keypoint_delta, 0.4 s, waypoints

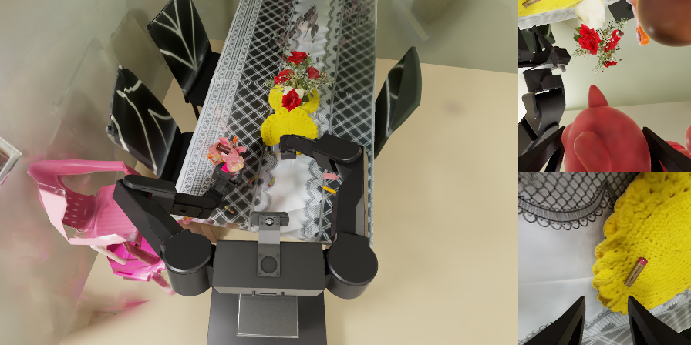R 111 1206 753, 12 91 40, -2 -40 92, 37. L -119 1083 616, 49 -6 87, -83 -36 44, 66. Camera 1281, -2 88 47, 100 2 0

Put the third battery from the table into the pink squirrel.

R477479465505507450442527462 L500500500534515482466486518
